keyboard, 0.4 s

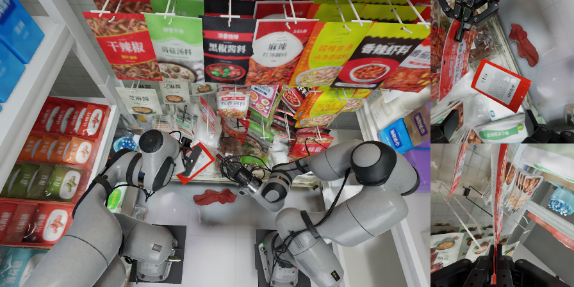R 28 933 405, -76 -18 62, -63 42 -65, 5. L -122 867 370, 14 95 26, -44 30 -85, 90. Camera 1277, 1 89 45, 100 -1 0

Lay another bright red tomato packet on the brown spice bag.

R> d15 f40 s1 i10 e2 l13 x5
